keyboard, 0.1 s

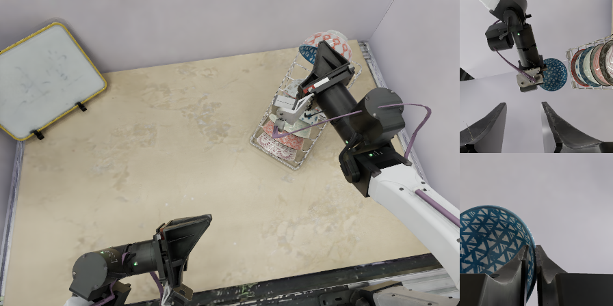R 174 422 385, -45 -5 89, -14 -98 -12, 6. L -51 515 59, 98 -8 18, 2 94 35, 32. Camera 738, -1 93 37, 100 1 0

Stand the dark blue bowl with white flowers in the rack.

R> f9 w1 l1 x6
